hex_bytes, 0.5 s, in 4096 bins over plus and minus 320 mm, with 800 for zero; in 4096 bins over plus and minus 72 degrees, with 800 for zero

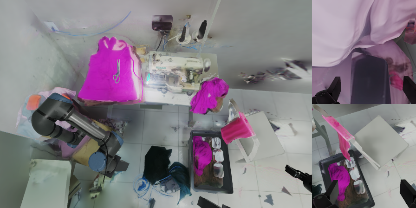R 709 915 -1, 18 88 44, 92 1 -40, 88. L -726 1486 409, -40 90 16, 38 1 93, 87. Camera 1325, 0 93 37, 100 0 0

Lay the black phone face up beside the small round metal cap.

8008008008008008000007D77F7873800800800001
